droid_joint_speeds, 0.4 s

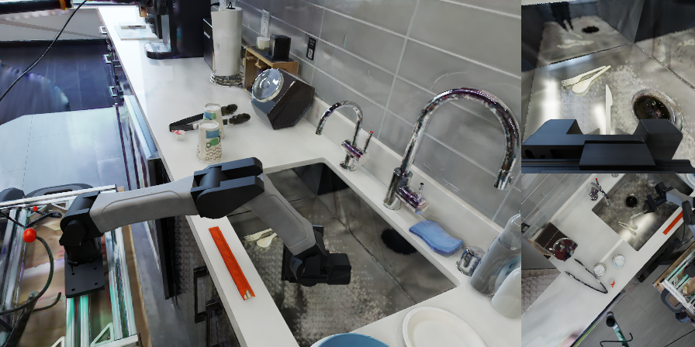R joints -21 164 115 -40 -55 -88, 489 -65 -154, 30 76 -58, 93 -38 -2, 34. Camera 92 -619 611, 36 75 -56, 92 -39 8

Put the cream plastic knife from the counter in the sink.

[-0.03, -0.24, -0.08, -0.21, 0.01, -0.02, 0.48]
